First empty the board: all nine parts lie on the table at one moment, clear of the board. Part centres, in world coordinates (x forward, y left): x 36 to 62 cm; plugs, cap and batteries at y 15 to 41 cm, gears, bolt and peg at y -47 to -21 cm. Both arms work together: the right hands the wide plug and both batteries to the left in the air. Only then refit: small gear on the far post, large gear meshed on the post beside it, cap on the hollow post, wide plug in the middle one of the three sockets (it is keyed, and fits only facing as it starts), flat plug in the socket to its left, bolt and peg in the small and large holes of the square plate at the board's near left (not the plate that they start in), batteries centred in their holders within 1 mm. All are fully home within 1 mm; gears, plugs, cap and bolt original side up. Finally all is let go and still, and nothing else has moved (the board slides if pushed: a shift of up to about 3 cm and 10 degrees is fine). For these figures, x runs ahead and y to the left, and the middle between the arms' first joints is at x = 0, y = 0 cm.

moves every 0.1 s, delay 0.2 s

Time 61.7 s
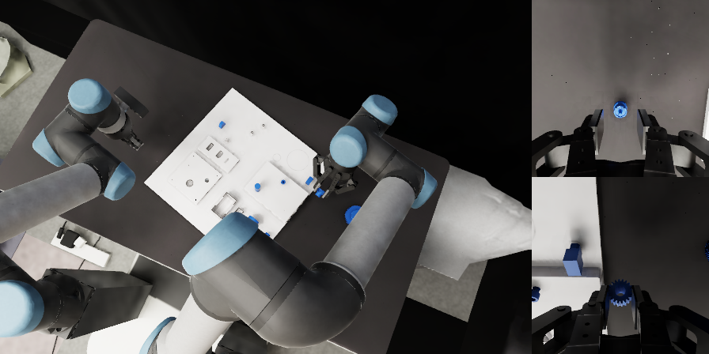C576 R540770308464581454579500439020 L408773345500600500577500436030

R509512492492500506490
R507509494494500505490
R506509495495499504490
R506509496495499504490
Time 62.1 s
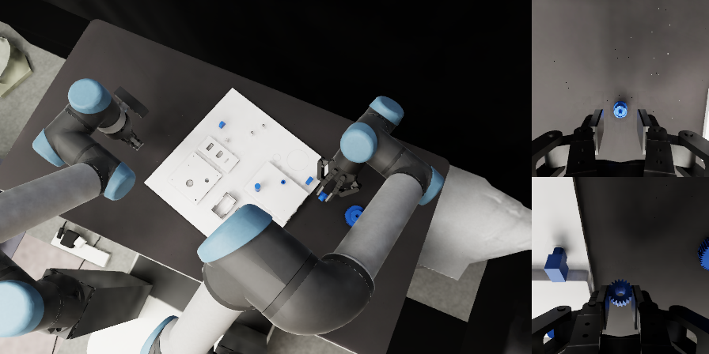C576 R542772306460576449579500438020 L408773345500600500577500436030

R505509496496499503490
R505509496496500503490
R505508496496500503490
R505508496496500503490
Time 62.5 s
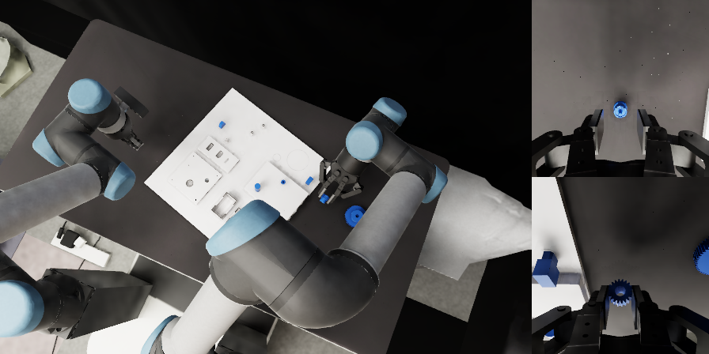C576 R543773305458573446579500439020 L408773345500600500577500436030

R505508497496500503490
R504507497497500503490
R504507497497500502490
R503507498497499502490
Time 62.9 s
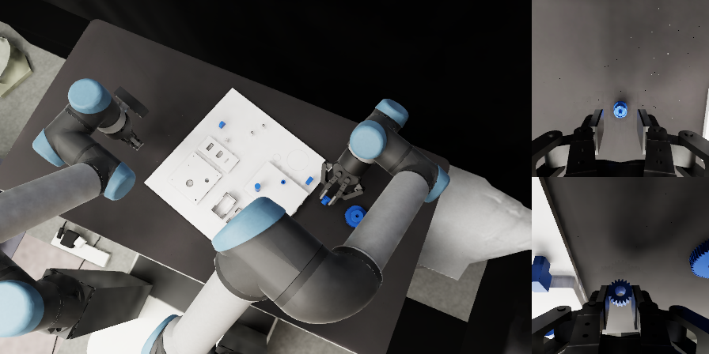C576 R544774304456570444579500439020 L408773345500600500577500436030

R503506498498499502490
R503506498498499502490
R503506498
R503506498498500502490
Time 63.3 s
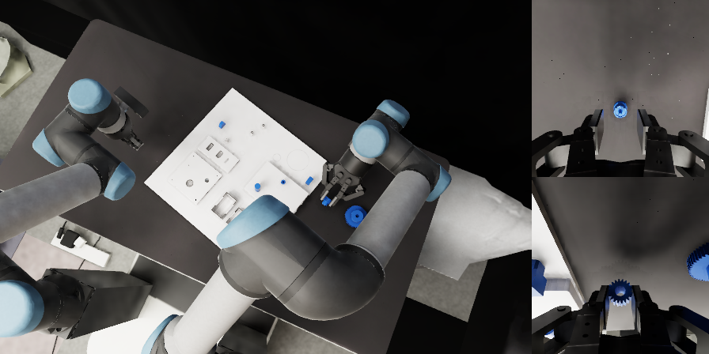C576 R544775303455569442579500439020 L408773345500600500577500436030

R503506498497500502490
R503506498497500502490
R503506498497500502490
R503506498
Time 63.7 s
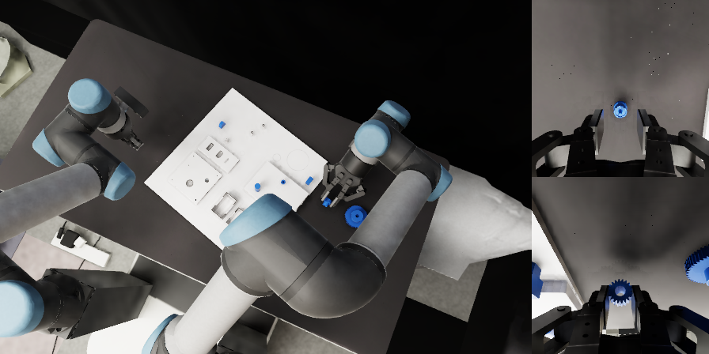C576 R545776303454567441579501439020 L408773345500600500577500436030

R503506498
R502505498
R502505499
R501504499
